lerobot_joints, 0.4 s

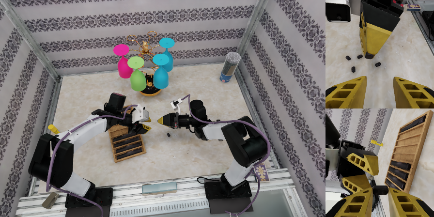R joints 24 98 36 43 -58 53, 291 -22 146, 13 98 -18, 32 -21 -92, 18. L joints -23 91 55 -18 51 47, 276 33 150, 1 -85 -52, -100 -1 1, 33. Camera -127 -14 933, 53 -2 -85, -5 -100 0
{"right_j1.pos": 23.5, "right_j2.pos": 98.4, "right_j3.pos": 36.3, "right_j4.pos": 42.7, "right_j5.pos": -57.5, "right_j6.pos": 52.6, "right_grip.pos": 20, "left_j1.pos": -22.5, "left_j2.pos": 91.4, "left_j3.pos": 55.4, "left_j4.pos": -18.2, "left_j5.pos": 51.0, "left_j6.pos": 46.7, "left_grip.pos": 36}

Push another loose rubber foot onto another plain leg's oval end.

{"right_j1.pos": 22.4, "right_j2.pos": 108.6, "right_j3.pos": 34.0, "right_j4.pos": 73.5, "right_j5.pos": -67.3, "right_j6.pos": 90.2, "right_grip.pos": 13, "left_j1.pos": -24.4, "left_j2.pos": 92.1, "left_j3.pos": 56.7, "left_j4.pos": -15.8, "left_j5.pos": 50.4, "left_j6.pos": 43.3, "left_grip.pos": 37}
